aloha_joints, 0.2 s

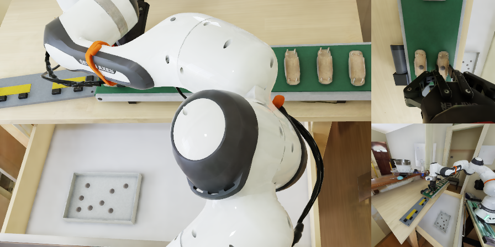R joints -67 61 85 -108 -63 103 -38, 607 -1 60, 0 0 -100, -96 28 0, 32. Camera -48 -193 848, 52 6 -85, -17 -97 -17
[-1.166, 1.057, 1.488, -1.880, -1.101, 1.797, -0.661, 0.36]

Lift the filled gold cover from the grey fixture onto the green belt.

[-1.167, 1.057, 1.488, -1.881, -1.101, 1.797, -0.661, 0.21]
